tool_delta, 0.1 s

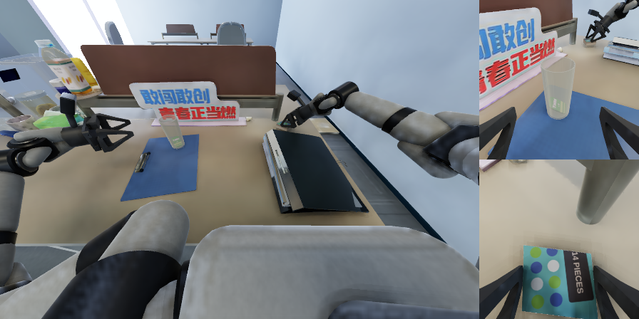R 231 344 588, -50 72 47, 69 1 72, 65. L -367 246 380, 81 13 57, 58 0 -82, 83. Base. Camera 383, 0 72 69, 100 0 0

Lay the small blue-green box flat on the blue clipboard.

R532484481501502496495 L500500500500500500501 B500500500
